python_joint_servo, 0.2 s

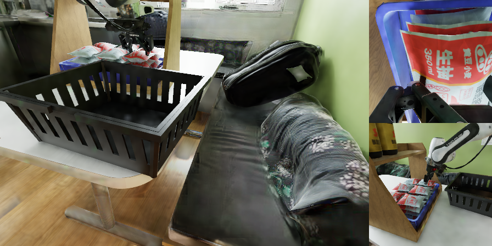R joints 4 48 10 -78 -6 143 -14, 787 181 134, 25 12 -96, -47 88 -1, 71. Camera 248 -528 323, 67 54 -51, 65 -76 4
arm.servo_j([0.076, 0.846, 0.183, -1.358, -0.105, 2.501, -0.248])
arm.gripper.move(0.071)

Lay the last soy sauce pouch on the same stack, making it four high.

arm.servo_j([0.066, 0.860, 0.202, -1.331, -0.095, 2.474, -0.280])
arm.gripper.move(0.037)
